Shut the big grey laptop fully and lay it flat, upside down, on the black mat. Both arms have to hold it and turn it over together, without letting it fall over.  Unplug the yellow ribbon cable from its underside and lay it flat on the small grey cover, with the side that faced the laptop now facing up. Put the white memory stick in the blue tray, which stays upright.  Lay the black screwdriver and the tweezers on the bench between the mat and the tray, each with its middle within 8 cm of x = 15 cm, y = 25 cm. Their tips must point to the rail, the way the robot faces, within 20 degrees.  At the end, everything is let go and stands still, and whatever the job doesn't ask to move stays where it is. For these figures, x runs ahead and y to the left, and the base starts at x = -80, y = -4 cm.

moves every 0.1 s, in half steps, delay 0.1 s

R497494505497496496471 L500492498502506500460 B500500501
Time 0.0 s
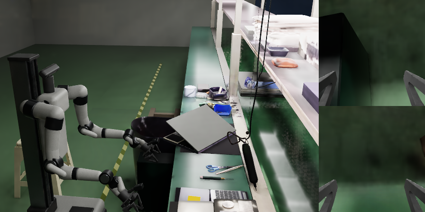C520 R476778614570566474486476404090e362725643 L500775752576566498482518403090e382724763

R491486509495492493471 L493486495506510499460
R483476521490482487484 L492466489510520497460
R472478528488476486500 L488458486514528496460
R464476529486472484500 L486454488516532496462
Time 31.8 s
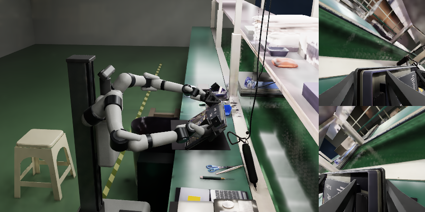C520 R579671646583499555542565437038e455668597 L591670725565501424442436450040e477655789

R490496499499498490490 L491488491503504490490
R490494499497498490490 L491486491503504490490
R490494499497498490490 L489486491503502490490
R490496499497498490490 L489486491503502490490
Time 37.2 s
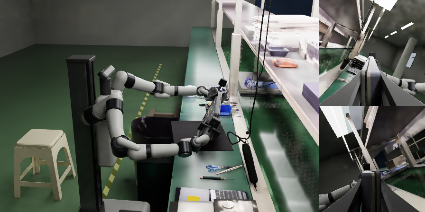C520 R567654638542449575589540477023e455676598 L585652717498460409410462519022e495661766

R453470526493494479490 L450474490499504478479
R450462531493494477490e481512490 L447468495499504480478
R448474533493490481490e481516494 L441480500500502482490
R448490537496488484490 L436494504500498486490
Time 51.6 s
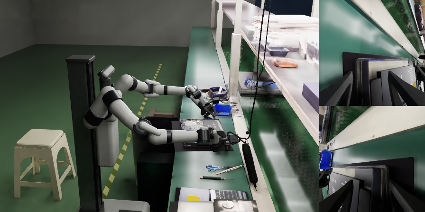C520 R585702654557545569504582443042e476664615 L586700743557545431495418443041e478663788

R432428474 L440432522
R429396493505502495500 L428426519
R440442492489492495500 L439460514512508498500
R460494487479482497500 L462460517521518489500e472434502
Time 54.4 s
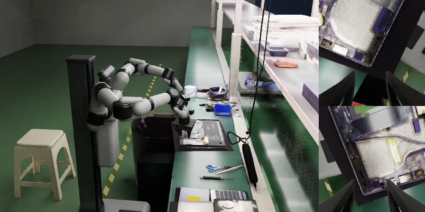C520 R532695662508597523594501466042e458633606 L531695742508597476406499467041e455632795

R457508510479472497500 L463508497522528495500
R457508510479472497500 L464510499522528495500
R459510509479472497500 L464510499522528495500
R459508509479472497500 L464510499524528495500
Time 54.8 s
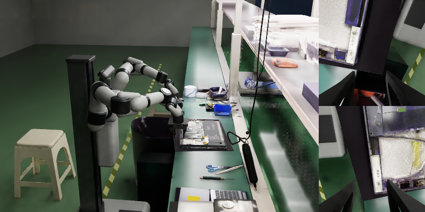C520 R525697664510599508599492487042e456629608 L524697742509599491401508487041e452631795

R467516508486480500500 L472518500516520498500
R477520507492490501500 L484520498508510499500e491492491
R484524504496494502500 L494516503506506497500
R485520508496494503500 L506504497503506494500
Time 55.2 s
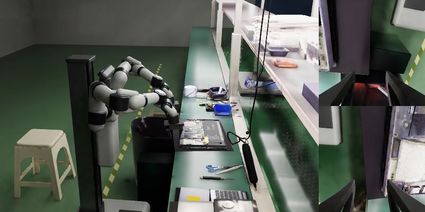C520 R520701664510600501599490498042e455627609 L518702743508600499400508497041e450630795

R490514503 L505500495503504496500
R493514505 L498510496
R494516503 L496516497e501492492
R494520501 L496518499e499490490
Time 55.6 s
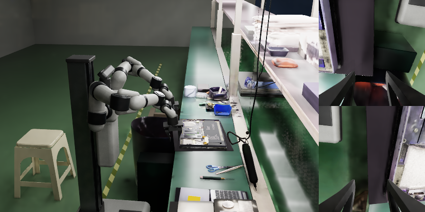C520 R520702665511599499599489500042e456627610 L518705742509600501400509499041e450630794

R492522499 L510502497
R492516499 L511494494
R494510499
R494508499
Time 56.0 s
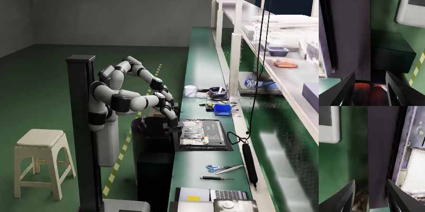C520 R520704665511599499599489500042e457628610 L519705742511599501401511499041e451629793

R494508499
R494508499
R494508499
R494506499
hold
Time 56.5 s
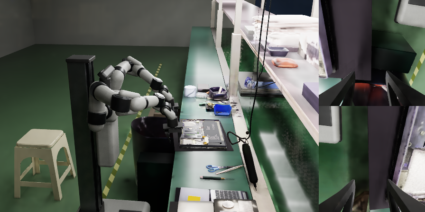C520 R520705665511599500599489500042e457629609 L519705742511599501401511499041e451629793

hold
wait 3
R500506502500498500474 L502506498498500500475
R502512502500498502474 L503510494498500500475
R504514501500498502488 L505512495500500500488
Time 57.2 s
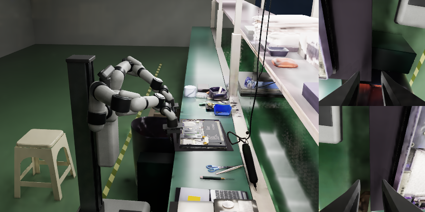C520 R519706665509600500600491500014e457629609 L520705741511599500401511500014e451629793

R504514503 L504516498
R506510501 L504514501e503492490
R508508501 L504510503e500488488
R510508501 L508500503
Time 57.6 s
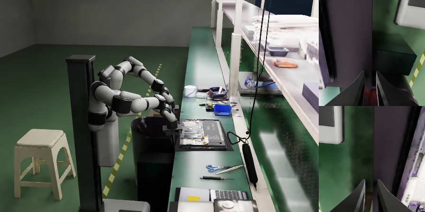C520 R519708665508600500600492500016e457630609 L520708741510599500401510500015e453629792

R514508500 L510502503
R516506500 L512502500
R518504498 L514502500
R520504497500502498500 L518500498
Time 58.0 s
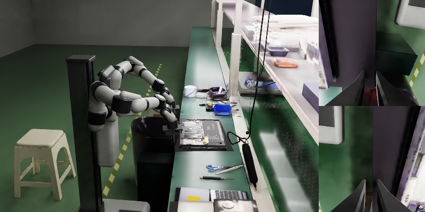C520 R520708666508600500600492500014e458630610 L521708741510599500401510499015e453628791

R519504493 L518500496e511492489
R500500500500500500500 L500500500500500500500
R500500500 L500500500500500500500
R491502505 L490502503
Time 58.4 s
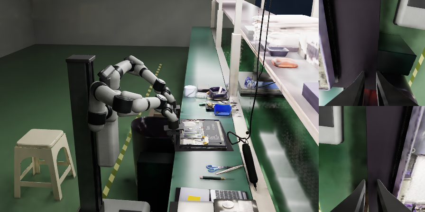C520 R521708666508600500600492500015e459630610 L521708741509600500400509499015e453627790

R494502503 L493502505
R496500502 L492502503 B500500495
R496500502 L492502501
R496500502 L494502501
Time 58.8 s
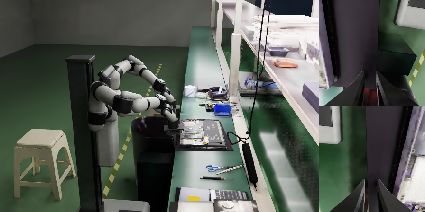C520 R521708666509600500600491500016e459630610 L521708741509600500400509499015e453627791

R496500502 L494502499
R496500502501498496500 L494502499501502494500
R496500502501500490500 L494502499502502488500
R500500500500500486500 L496500499500500486500
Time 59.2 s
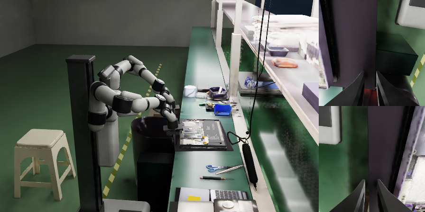C520 R520708667512599500599488501016e458630610 L521708741514599500401514500016e452627791

R505500495500502484500 L498500500500500486500
R507500495499502490500 L500500502501500492500
R509500495 L507500505e495488491
R510498497 L509498505e498486488
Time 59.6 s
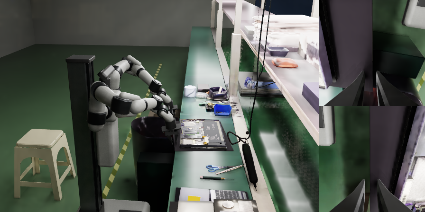C520 R520708667518598500598482500016e457630609 L520708740519598499402519501016e450626791

R508498499 L511498509
R510498497 L515498504
R514498496 L514498502
R515498494 L514498500
